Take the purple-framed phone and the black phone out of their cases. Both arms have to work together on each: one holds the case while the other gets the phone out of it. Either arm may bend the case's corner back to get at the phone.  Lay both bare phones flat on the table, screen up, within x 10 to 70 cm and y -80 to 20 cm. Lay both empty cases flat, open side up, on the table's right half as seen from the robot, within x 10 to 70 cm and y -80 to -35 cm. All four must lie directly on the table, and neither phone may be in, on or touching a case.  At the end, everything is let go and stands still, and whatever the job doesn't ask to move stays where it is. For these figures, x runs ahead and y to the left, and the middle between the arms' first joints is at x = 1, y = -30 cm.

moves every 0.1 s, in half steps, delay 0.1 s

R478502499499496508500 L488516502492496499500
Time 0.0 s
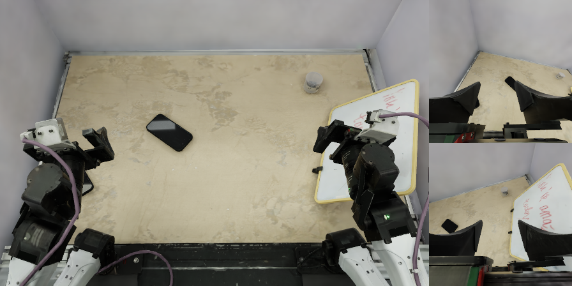C561 R575674358511523597597520484088 L426661350489507599598483512088

R456504497496492514500 L475532506484494496500
R428504493494488523500 L460552510477490494500
R416504493492488529500 L458564512471492492500
R418498492493492533500 L470570514469498489500
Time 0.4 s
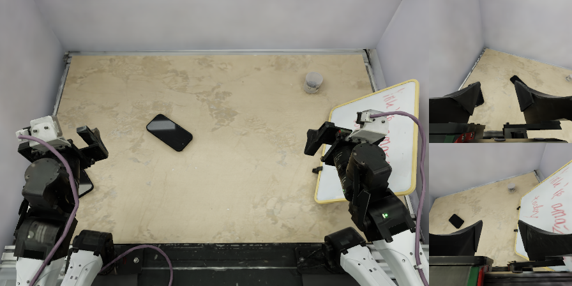C561 R567677357501527596597525492088 L419666351480514597596485522088

R422488494495496536500 L474570514468502487500
R424480495496498538500 L474570514468502485500
R424472497498498540500 L472568514470500487500
R421466498498498542500 L470564514471498490500
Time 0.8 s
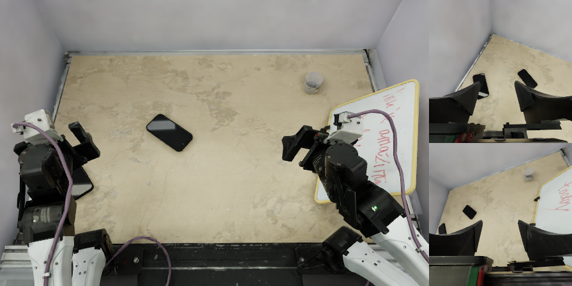C561 R552681355488534593593536499088 L411677352475533591593484532088

R417462500499498544500 L468564513471498492500
R413456501501498547500 L462560512471496494500
R409456502501496549500 L456560512471494494500
R406450504503496549500 L454558511473492494500
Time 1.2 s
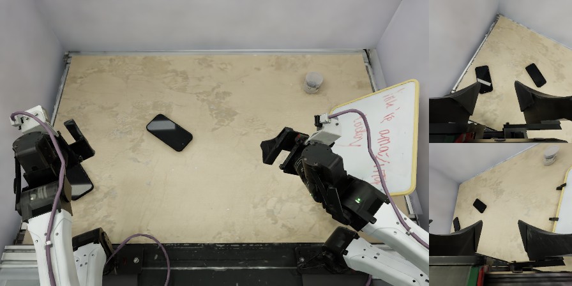C561 R538685354477539589588548501088 L405689354473550582591485539088

R406450506503496549500 L452552511474492496500
R400452503501492549500 L450546513476492496500
R400450503501492551500 L447540516478492499500
R398450503501490551500 L444532520480490501500
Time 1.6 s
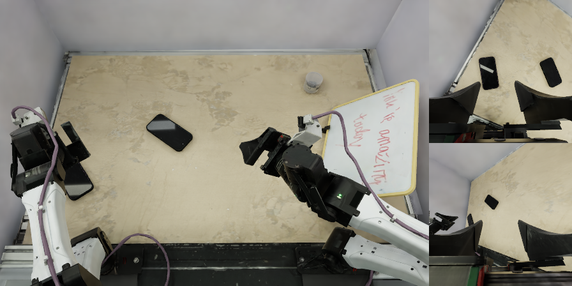C561 R525686353467539586579561503088 L398703354473569567587488548088

R393452498498488552500 L444526526481490503500
R389454496498486552500 L441520532485488506500
R389454496498484552500 L435518531487486508500
R390454494496484552500 L444524526491488509500
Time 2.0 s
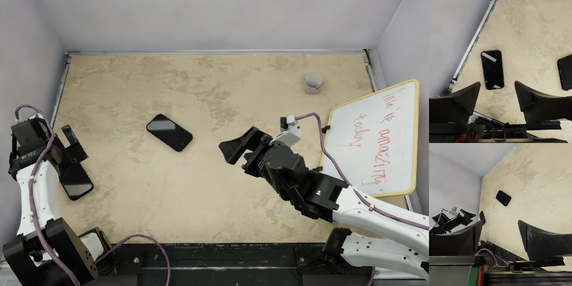C561 R510686352456536582568573505088 L393715355475581552585492553088

R390454494496482552500 L454526523495490509500
R388454491496482552500 L464528523499492510500
R386452491496482552500 L470518522502494510500
R386446489498482552500 L477514517505496509500
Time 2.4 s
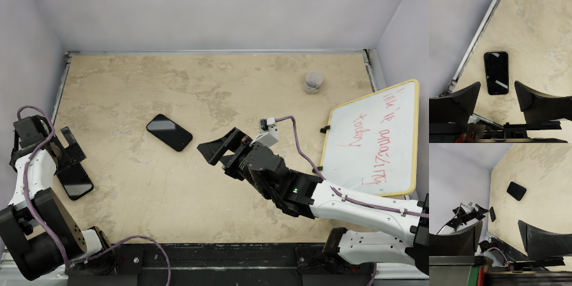C561 R496689351445533577556583505088 L389723356474586544582496557088

R386440489498482554500 L484510510507496509500
R385434487498482556500 L486502510507496509500
R385432485499482559500 L487496508505498507500
R388436481497480558500 L486490510505498507500
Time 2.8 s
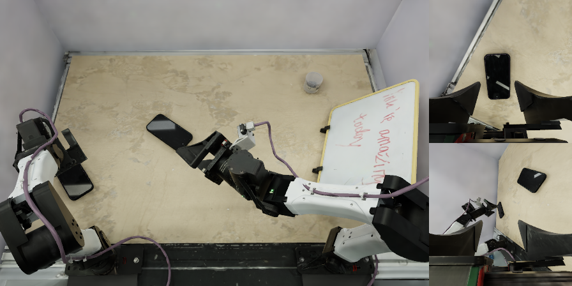C561 R481692350435528571543590504088 L388726357472585544582497557088

R417434486501486549500 L487490508505498505500
R427432487501486545500 L489490508505498505500
R435428486502488543500 L491490509505498505500
R431434486502488541500 L491492507503498505500
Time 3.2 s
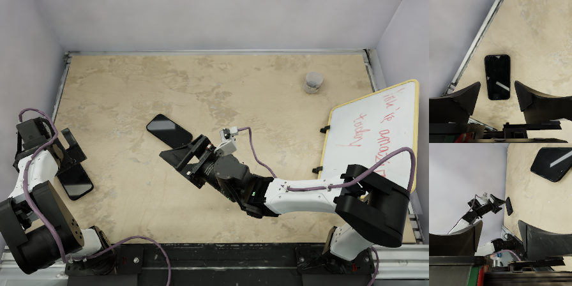C561 R470693348428520566529596503088 L388726357471584545582497557088

R438448483501488536500 L493494505
R446450484501490533500 L495494503
R455448487501492531500 L496496501
R461442490502492529500 L498496502
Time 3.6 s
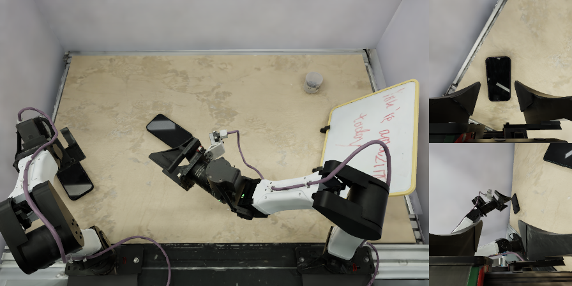C561 R463693346424515563521598502088 L387725358470584546582498558088

R465444491502494527500
R467448491502494525500
R465452489503494523500
R465456489501492522500
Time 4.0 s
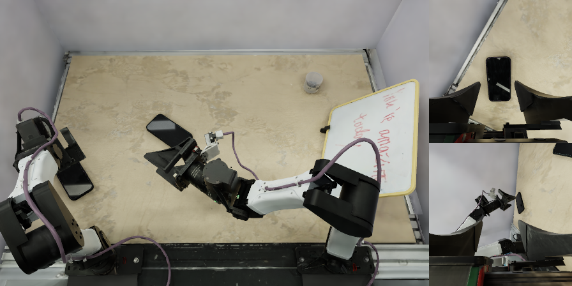C561 R460692346422511562515599502088 L387725358469584546582498558088

R469456489503494521500
R475454492503494519500
R479454493504496517500
R483452493504496517500
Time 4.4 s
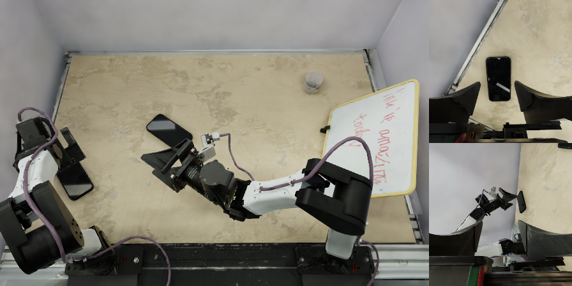C561 R458693345421509561513599501088 L387725358469584546582498558088

R483454493504496515500
R483456493504496515500
R485462494502496512500
R491476495501498508500
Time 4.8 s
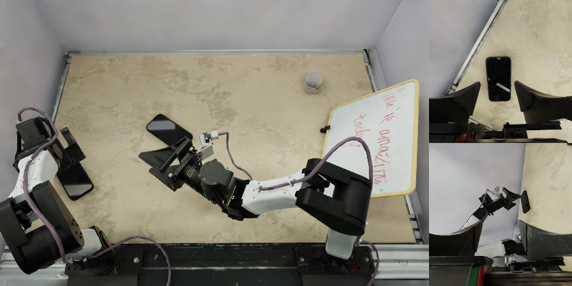C561 R456689345420505560508600502088 L387725358469584546582498558088

R496492497
hold
R502504500
R502504502
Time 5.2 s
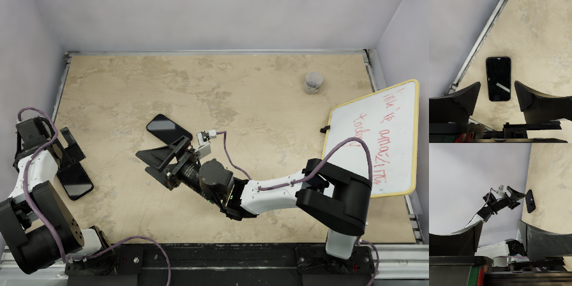C561 R455686344420502559505600503088 L387725358469584546582498558088

R502504502
R502504502
R502504502
R502504502
R502504502
R502504502
R502504502
R502504502 L500508500
R502504502 L500516502
R502504502 L499530506
R502504500 L499542508
L501542506
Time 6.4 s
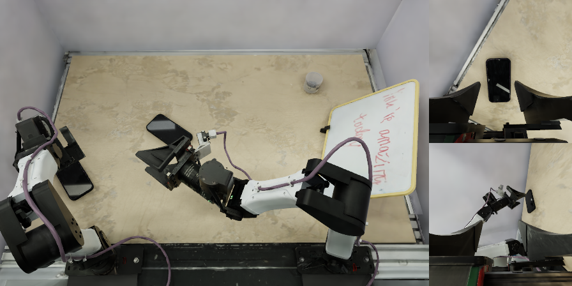C561 R455686344420502559505600503088 L386725359469583546582498558088

L504540499
L507536493
L507532491
L510534487
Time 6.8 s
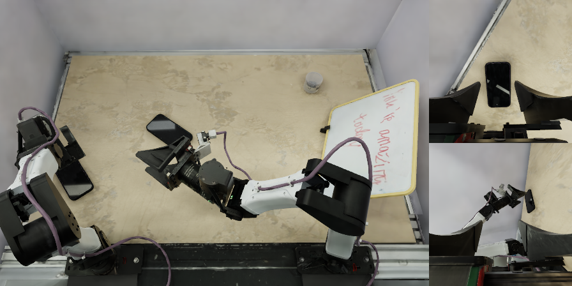C561 R455687344420503559505600502088 L385727361468582548582498558088

L510532487
L510532485494498497500
L510534485494498497500
L511534483494498497500
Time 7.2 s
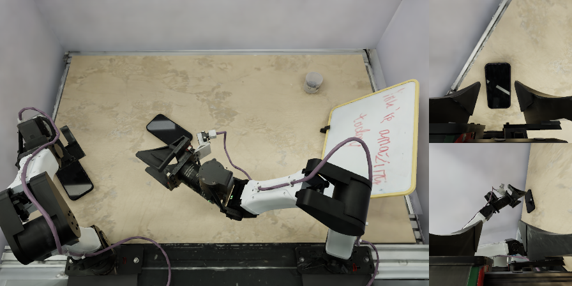C561 R455687344420503559505600502088 L385728361468582548581498558088

L511534483494498497500
L513534484494498497500
L512534486494498497500
L512534486495498495500
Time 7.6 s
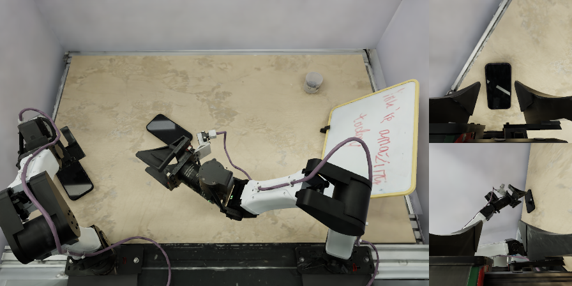C561 R455687344420503559505600502088 L385729361468582548581498558088

L512540486495498495500
L512544486495498495500
L512546486495498495500
L512546486495498495500
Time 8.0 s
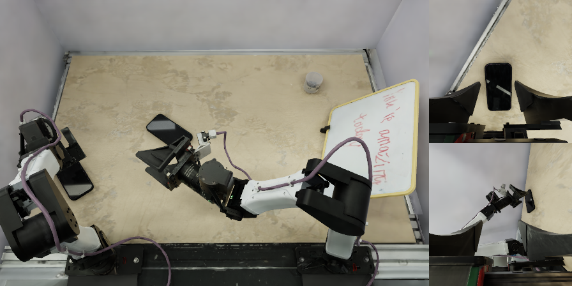C561 R455687344420503559505600502088 L385730361468582547581498558088

L512544486
L512544486
L512538486
L512532488
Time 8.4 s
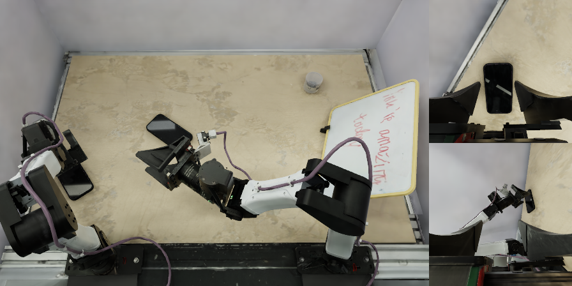C561 R455687344420503559505600502088 L385733361468582547581498558088

L512528488
L512528486
L513528484
L515528484
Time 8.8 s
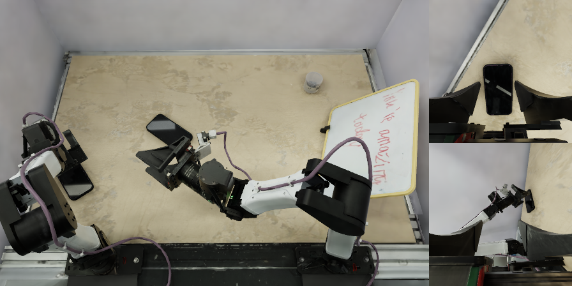C561 R455687344420503559506600502088 L384734361468582547581498558088

L512524486
L507514493
L504504501
hold
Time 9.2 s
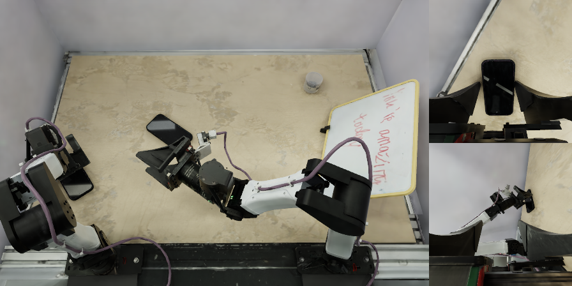C561 R455687344420503559506600502088 L386737359469584545581498559088

hold
L500500498500502500470
L500500498500502500470
L500500498500502500479
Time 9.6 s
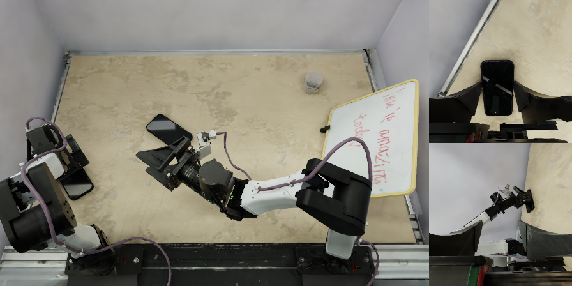C561 R455687344420503559506600502088 L386737359469583545581498559077

L500500498500502500484
L500500498500502500484
L500500498500500500484
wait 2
L500496498
L501492496
L503466494
L505442493
L520416501500508500490
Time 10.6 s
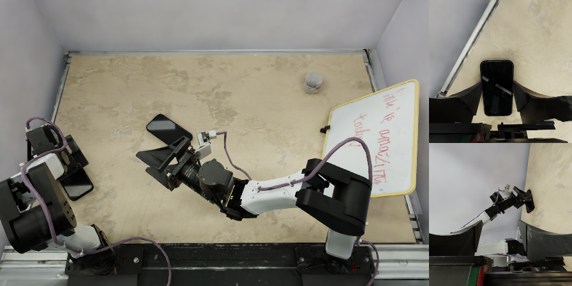C561 R455687344420503559506600502088 L387737359469584545581498559075

L528396516504516501490
L522404530506516501490
R495502503500500500487 L534410542508524501490
R493504505500500500487 L548420544504532499490
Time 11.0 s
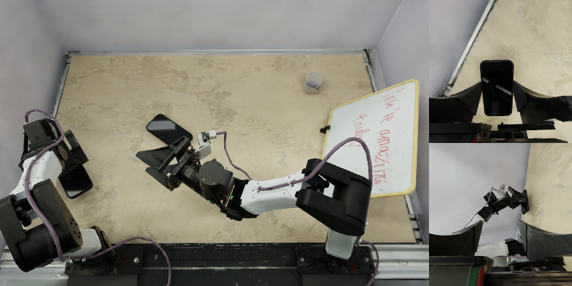C561 R455687344420503559506600502086 L390727358471584545583498556075

R491506507500500500490 L558422545505536497490
R480512513500500500483 L563412554509540497490
R471518520500500500483 L562406556510540498490
R464522523500498500488 L561408554510540498490
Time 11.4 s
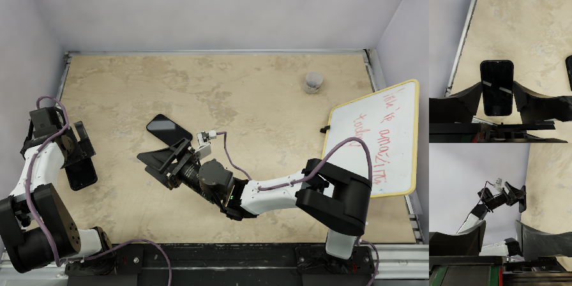C561 R455688344420504559506600502066 L398721363481586548591497542075

R458516526502498502482 L567412554510542498490
R457506530503498507483 L573420555509542495490
R457500528503498507488 L573432553507540495490
R455498528503498507483 L577440556507538495490
